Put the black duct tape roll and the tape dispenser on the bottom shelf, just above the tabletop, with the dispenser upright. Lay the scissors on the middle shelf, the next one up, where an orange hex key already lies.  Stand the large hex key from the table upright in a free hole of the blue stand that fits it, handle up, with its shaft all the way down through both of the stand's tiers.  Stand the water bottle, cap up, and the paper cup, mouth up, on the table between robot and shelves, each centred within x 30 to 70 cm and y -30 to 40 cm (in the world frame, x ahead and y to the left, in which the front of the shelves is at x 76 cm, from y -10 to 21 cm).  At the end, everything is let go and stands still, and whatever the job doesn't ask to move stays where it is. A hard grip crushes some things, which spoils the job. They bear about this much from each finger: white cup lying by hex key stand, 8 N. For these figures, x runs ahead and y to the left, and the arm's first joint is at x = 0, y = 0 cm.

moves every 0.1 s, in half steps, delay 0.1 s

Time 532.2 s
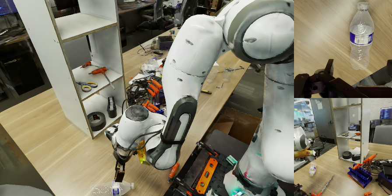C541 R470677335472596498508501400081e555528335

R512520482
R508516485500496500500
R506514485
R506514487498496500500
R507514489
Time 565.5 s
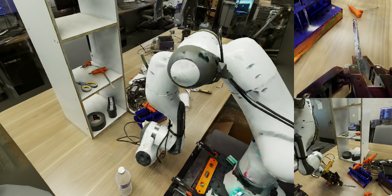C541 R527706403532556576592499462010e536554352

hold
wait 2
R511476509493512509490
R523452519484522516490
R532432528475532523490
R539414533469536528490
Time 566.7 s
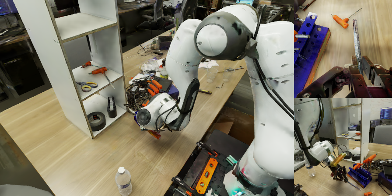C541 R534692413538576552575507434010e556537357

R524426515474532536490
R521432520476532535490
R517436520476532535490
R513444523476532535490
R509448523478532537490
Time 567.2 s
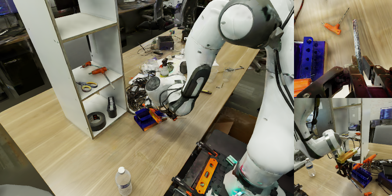C541 R538681419532590530555508417010e569529355

R505452526478532537490
R504456528480532537490
R500458532480532535490
R497460539482532535490
R496462545482532535490
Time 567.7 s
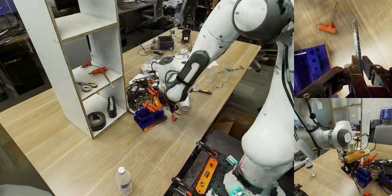C541 R540675423518598508531502405010e578526356

R496464547484534534490
R498466547482534533490
R496470547482534533490
R494474549482534533490
R490478552482534533490
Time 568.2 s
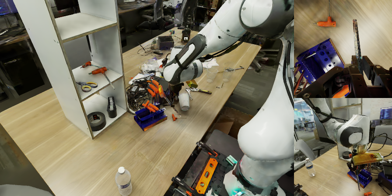C541 R540670430497600494507494400010e584526358

R489482556482534533490
R487484558482534533490
R486488562484536534490
R486490566484536534490
R485492570486536534490
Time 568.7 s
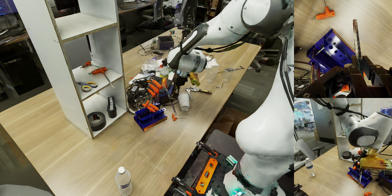C541 R538667438474596485485481403010e589529364

R485494574486538536490
R484496577488536534490
R487498570492532531490
R488500564493526527490
R489500554497522523490
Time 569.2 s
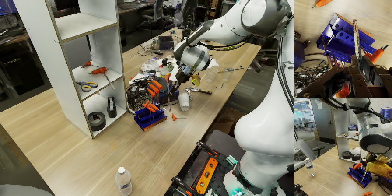C541 R536667448453587486467468411010e594534371

R490498546498518518490e511522525
R491496541500514516490e508518519
R495496537500512514490
R501496536500510512490
R505498536500510512490
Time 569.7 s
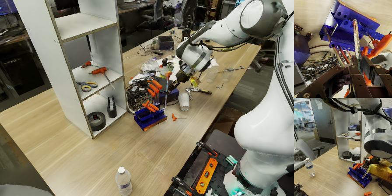C541 R534667454443581489461462416010e597537375

R506498533501510510490
R506498528503506508490
R505496520503504506490
R504496516
R504494514
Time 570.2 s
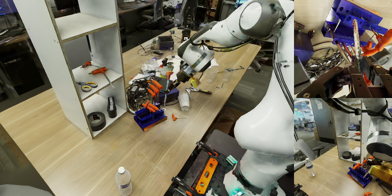C541 R533668456439579491459459418010e598539377

R506494513
R506494513
R505496511
R505498507
R502500504
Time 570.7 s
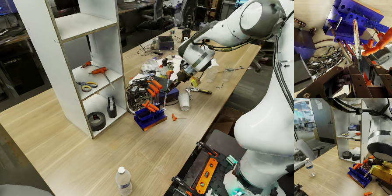C541 R534667458438578492459460418010e598539377

hold
hold
hold
hold
hold
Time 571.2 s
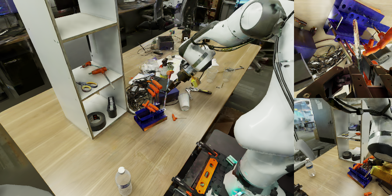C541 R534667458438578492459460418010e598539377

hold
R498508500
R498514498
R496516499
R496520501
R498522502
R499518504
R499518506
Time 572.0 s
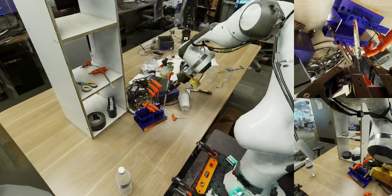C541 R534669457438578491460459418010e599540378

R501516508
R501514508
R501510508
R501508506
R501508506
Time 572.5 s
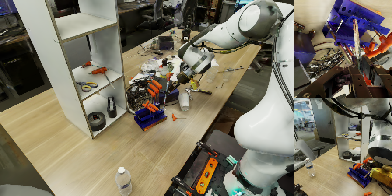C541 R533671457437577491460458418010e599541379

R503508506
R501508504
R500508500
R500506498
R499506496
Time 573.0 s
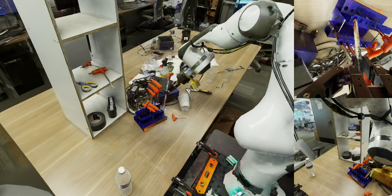C541 R534671458438578493459460418010e599542379

R499504494
R499502494
R499498496
R499496496
R501496496
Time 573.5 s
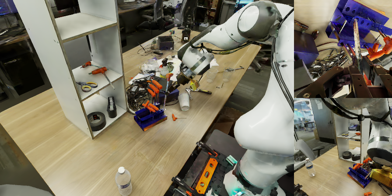C541 R534672458438578493459460418010e599542380

R501496496
R501496496
R501496496
R501496496
R501496496
R501496496
R501496496
R501496496
R501496496
R501496496
R501496496
R504498499
R506502503
R507504507
R509506511
R507506509502502498490
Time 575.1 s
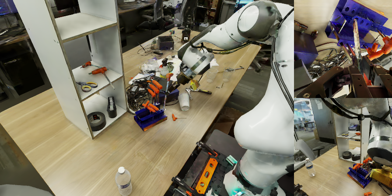C541 R534672458438578492459460418010e598542379

R507508507
R502508500511502495490
R499506494517502490490
R494508487525502487490
R494506483528502484490
R494504485527500487490
R499502490521500489490
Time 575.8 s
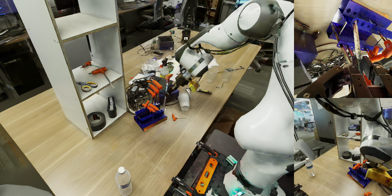C541 R533673456442581499457468415010e596539377

R499500494519500492490
R497502494519502492490
R497504492521502491490
R495504491521500491490
R498500496515500492490
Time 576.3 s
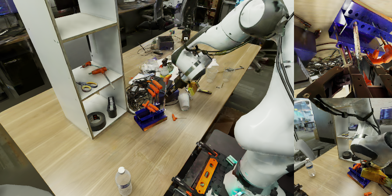C541 R531673453446584507456479413010e595537374

R500498500511500495490
R501498504508500497490
R503498506506500497490
R503500506506502499490
R503500506506502499490
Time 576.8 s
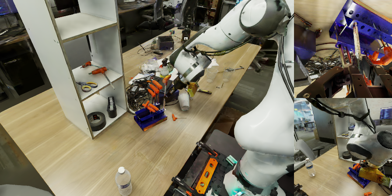C541 R531673452447585510456483412010e594536373

R503500508
R503498508
R501498508
R501500508
R501502506
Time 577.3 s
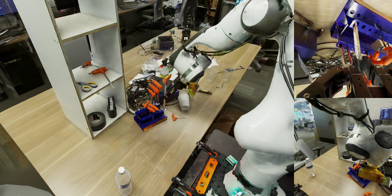C541 R531673452448585512455485412010e595536373

R501502506
R501502506
R501502506
R501502506
R501502506
R501502506
R501502506
R501502506
R501502504
R501502504
R499502504
R499502504
R498502502
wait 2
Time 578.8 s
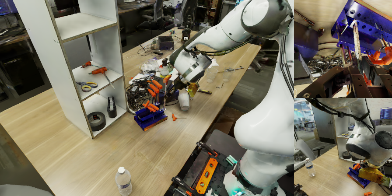C541 R531673453448584512455485412010e595536374

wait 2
R491502493509498491490
R486506486518496484490
R488506481516498484490
R489514475511498489490
R495516474505498493490
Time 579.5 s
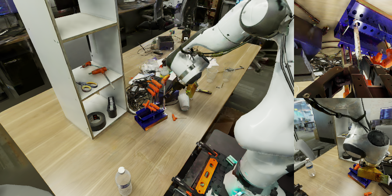C541 R530674453452586518455494411010e594536374

R499520476
R501522478502498498490
R501522478
R499520480
R500516482
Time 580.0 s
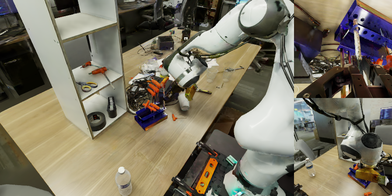C541 R530677452455587521455498411010e594538376

R498510484
R498506484
R496502486
R496500486
R496500486
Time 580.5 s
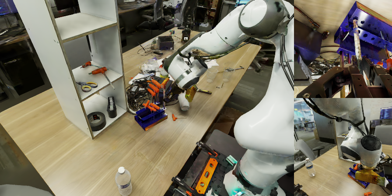C541 R530679452455587521455498411010e595539377

R496500486
R496500486
R498500486
R498500488
R498500488
R499500490
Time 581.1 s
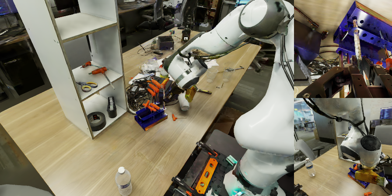C541 R530679451454586521455498411010e595540377

R499500490
R499500492
R499498494
R499498496
hold
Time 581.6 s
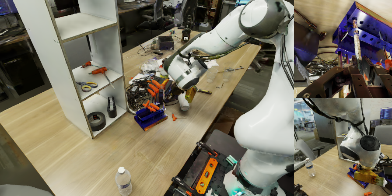C541 R530679450454587520456497410010e595539377

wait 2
R502496502
R502496504498498502490
R502498504
R502498504
R502502504
R502504504
R502506504
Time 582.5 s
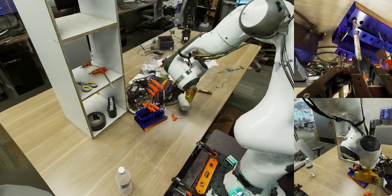C541 R530679450454586520456497410010e595539377

R502508504
R502510504498498498490
R501512504498498496490
R500512502501498496490
R502512500506498497490
R504510503504498503490
R507510505503500510490
R507512511495500509490
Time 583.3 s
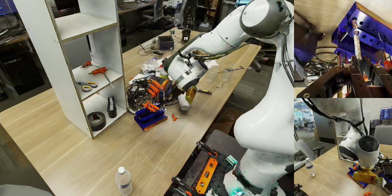C541 R530680448454586520457498410010e595540377

R504516518488502503490
R496516517491500493490
R490510517498500484490
R491506509508500487490
R495502507517500494490
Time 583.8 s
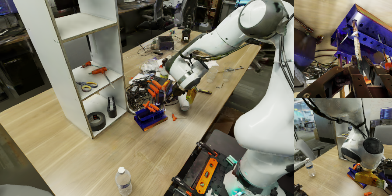C541 R530681449453587517457494410010e596540378

R505504507513502506490
R514508512504502518490
R513514523490502513490
R508516529481502506490
R497514525492500497490
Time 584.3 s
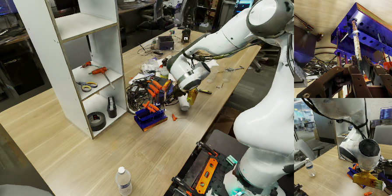C541 R531681448450585518457494410010e601541379

R492508517505500489490
R494506513509502489490
R500504514507502493490
R502504516505504495490
R504504516
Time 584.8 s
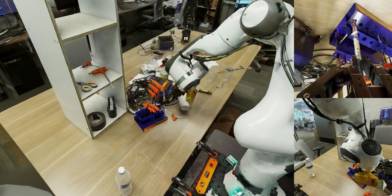C541 R530682448452586517458494410010e597541379

R504504516
R504504516
R502504516
R502504516
R502506514
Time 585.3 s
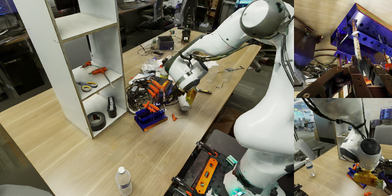C541 R530682448453586518457495410010e597541379

R502506514
R500504512
R499502510
R497502508
R497500504
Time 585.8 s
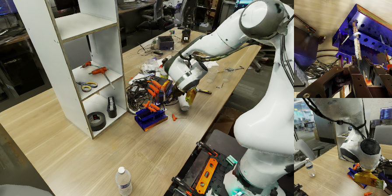C541 R531682450454587520456497410010e597542379

hold
hold
hold
hold
hold
hold
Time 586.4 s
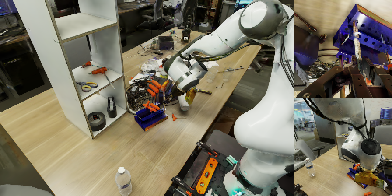C541 R531682450454586520456497410010e597542380

hold
R499510496
R501518496
R501520496
R502524498
R504524498
R504524498
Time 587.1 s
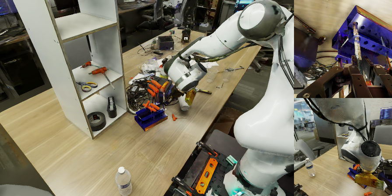C541 R530685450454586519457497410010e597544381

R504518498
R504514498
R502512498
R502508498
R502508498
